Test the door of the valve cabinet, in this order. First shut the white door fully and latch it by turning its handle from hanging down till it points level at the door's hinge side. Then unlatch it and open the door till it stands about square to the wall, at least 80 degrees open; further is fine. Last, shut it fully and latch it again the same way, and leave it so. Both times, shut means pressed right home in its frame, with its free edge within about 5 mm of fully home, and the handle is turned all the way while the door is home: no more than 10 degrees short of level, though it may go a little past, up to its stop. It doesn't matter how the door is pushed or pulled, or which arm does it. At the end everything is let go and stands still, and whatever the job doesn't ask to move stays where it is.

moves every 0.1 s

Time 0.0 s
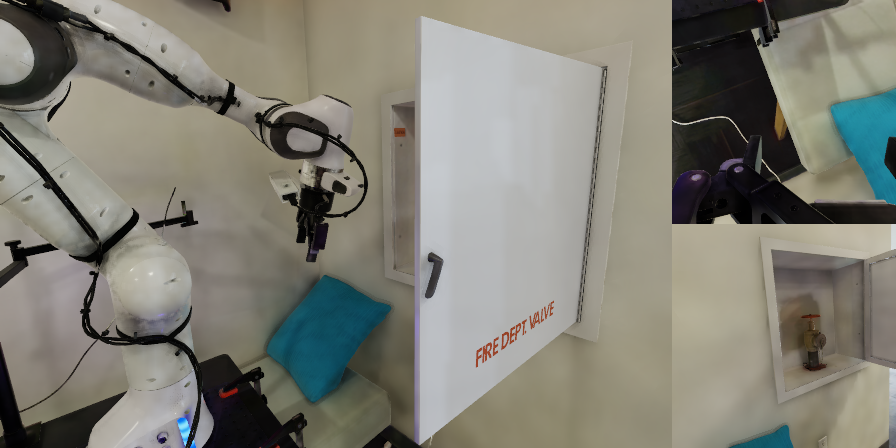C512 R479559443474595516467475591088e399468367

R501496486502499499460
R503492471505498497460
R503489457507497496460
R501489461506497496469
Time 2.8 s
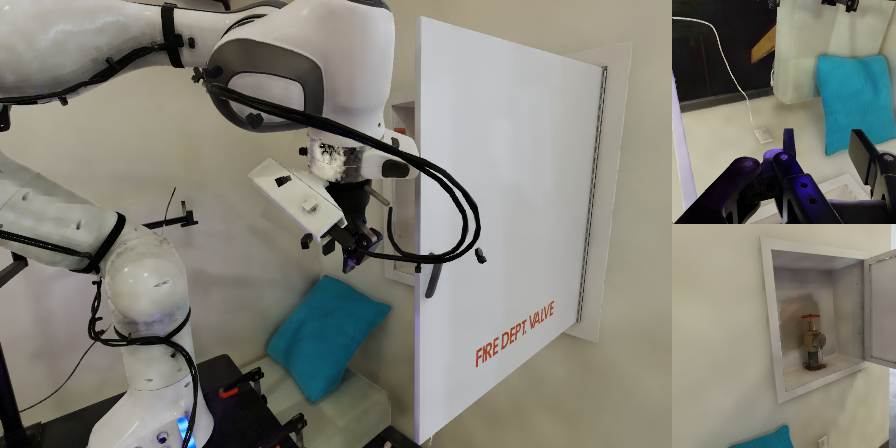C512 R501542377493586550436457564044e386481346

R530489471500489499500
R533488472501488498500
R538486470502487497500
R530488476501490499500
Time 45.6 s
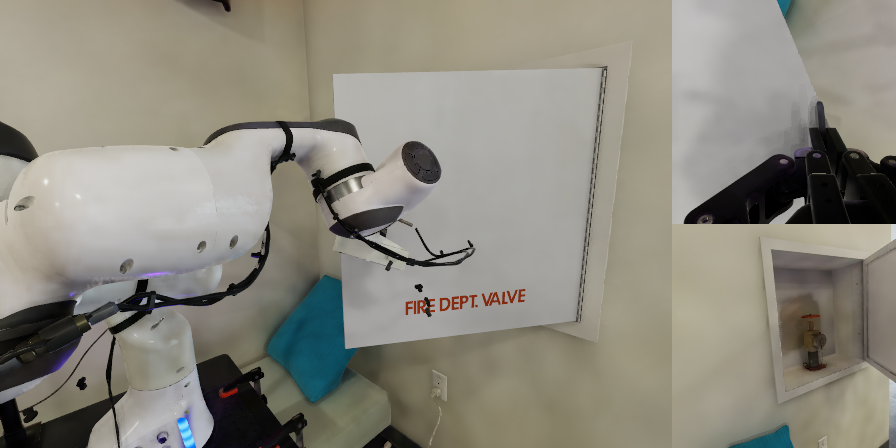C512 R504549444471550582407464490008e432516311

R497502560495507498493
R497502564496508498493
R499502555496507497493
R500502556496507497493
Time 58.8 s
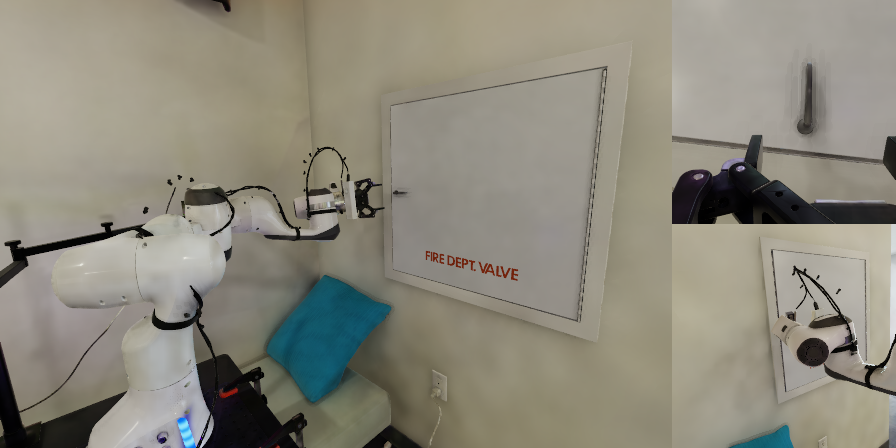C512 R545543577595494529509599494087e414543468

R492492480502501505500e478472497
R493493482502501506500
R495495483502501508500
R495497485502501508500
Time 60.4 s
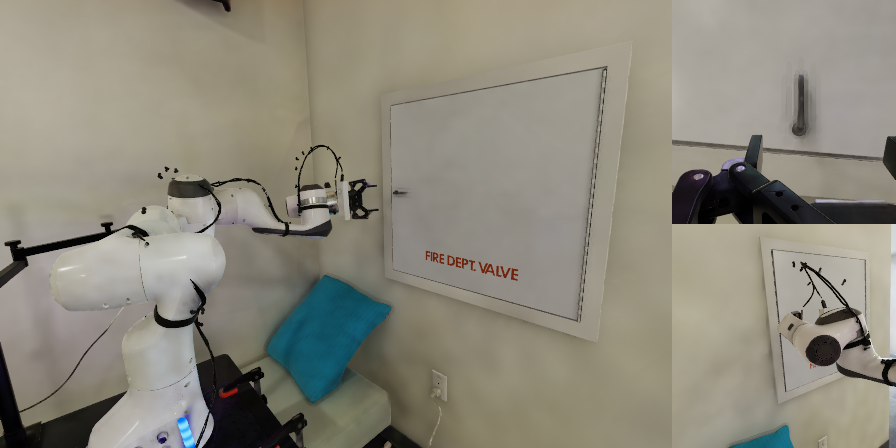C512 R540543572596497529504600495087e405536466

R500491499
R501497500
hold
R501502500
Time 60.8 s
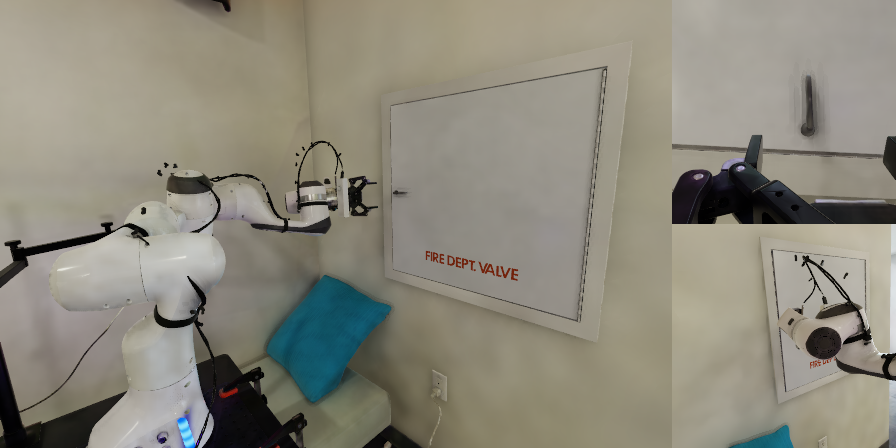C512 R540541571596499529502600497087e405534466

R501502501
R501500501
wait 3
R501499501
R501498501
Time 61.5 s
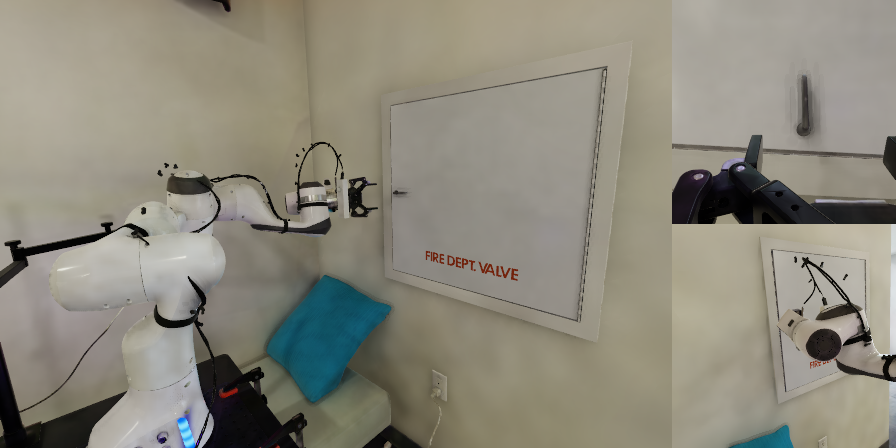C512 R540542571596499529502600496087e405534466

R501497501
R501497501
R501497501
R501498501
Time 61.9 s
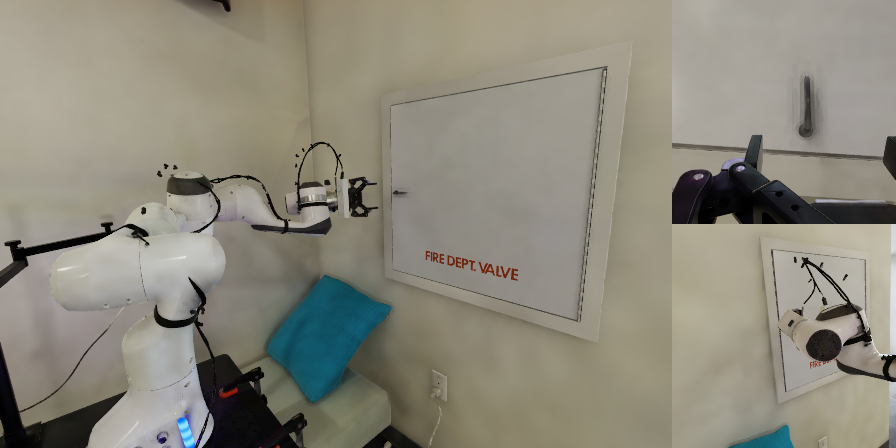C512 R540541571596498529504600496087e405535466

hold
hold
hold
hold
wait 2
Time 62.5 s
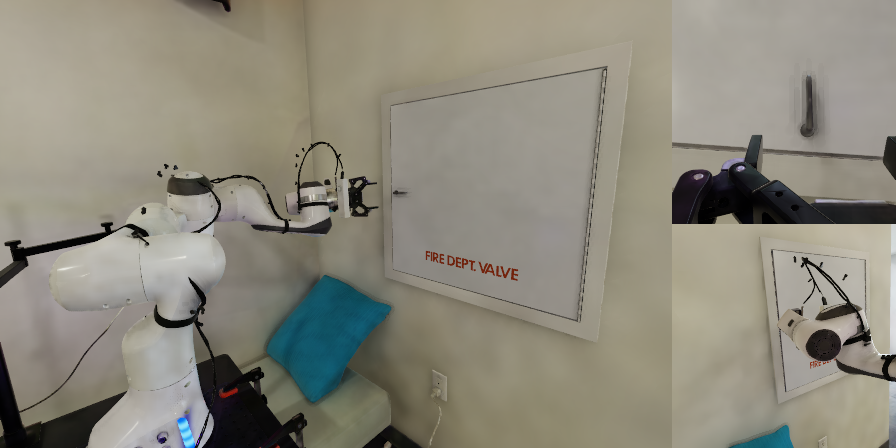C512 R540541571596498529504600496086e405535466

hold
hold
hold
hold
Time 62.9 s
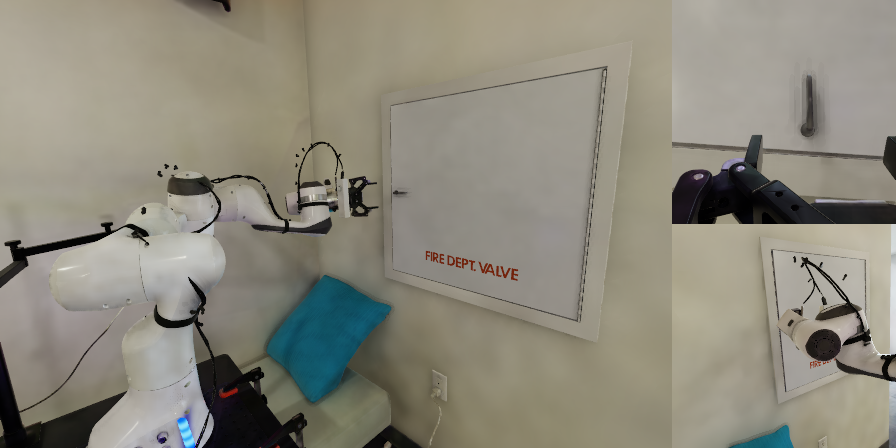C512 R540541572596498529504600496086e405535466

hold
hold
hold
hold
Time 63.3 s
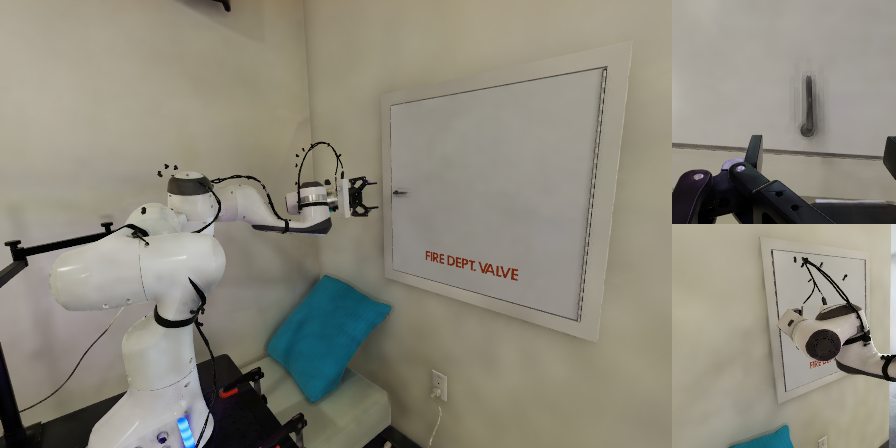C512 R540541572596498529504600496086e405535466

done
